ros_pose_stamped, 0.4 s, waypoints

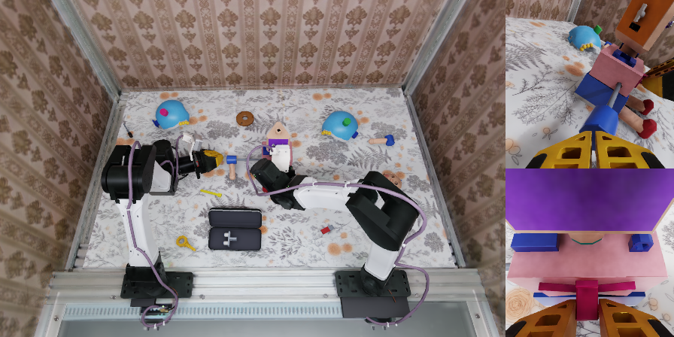R 342 -49 80, 79 -1 -62, -1 -100 0, 14. L 389 139 75, 30 -95 -9, -84 -31 45, 0. Camera -154 6 958, 49 2 -87, 0 -100 -3
right_pose: {position: {x: 0.3424, y: -0.0493, z: 0.0797}, orientation: {x: 0.900, y: -0.007, z: 0.437, w: 0.001}}
right_gripper: {position: 0.0136}
left_pose: {position: {x: 0.3891, y: 0.1390, z: 0.0750}, orientation: {x: 0.682, y: -0.286, z: 0.436, w: 0.513}}
left_gripper: {position: 0.0000}

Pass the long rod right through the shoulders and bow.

right_pose: {position: {x: 0.3423, y: -0.0493, z: 0.0797}, orientation: {x: 0.900, y: -0.007, z: 0.436, w: 0.001}}
right_gripper: {position: 0.0000}
left_pose: {position: {x: 0.3853, y: 0.1410, z: 0.0613}, orientation: {x: 0.692, y: -0.274, z: 0.417, w: 0.522}}
